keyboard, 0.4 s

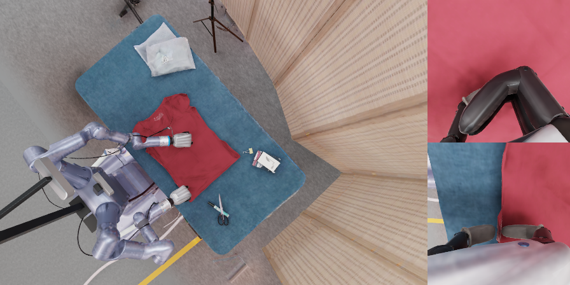R -177 1470 -225, -5 100 -4, 75 6 66, 8, tips -5 103 111, -20 117 138, -22 84 85, -39 81 76, -54 84 60. L -168 1492 90, 0 100 0, 100 0 -9, 0, tips 0 103 105, 21 114 136, 25 84 89, 39 86 72, 55 87 60. Camera 1499, 0 100 5, 100 0 0

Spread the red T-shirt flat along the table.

R> a1 f4 x8 L> d1 r4 s1
